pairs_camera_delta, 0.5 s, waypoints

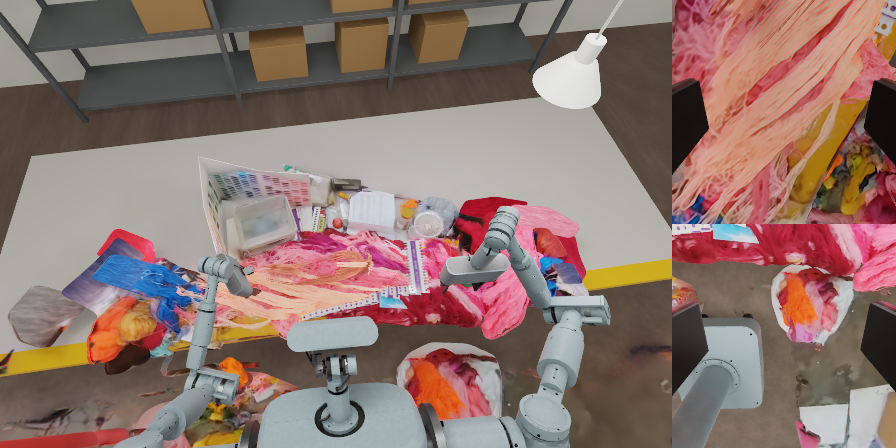R 361 184 1098, 2 48 88, 100 -8 3, 88. L -315 215 1383, 23 31 92, 55 74 -39, 88. Camera 1564, -2 -48 -88

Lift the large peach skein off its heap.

L: position x=+74 y=-20 z=+72 rotation rx=+12.1 ry=+10.2 rz=+22.9 grip=-1
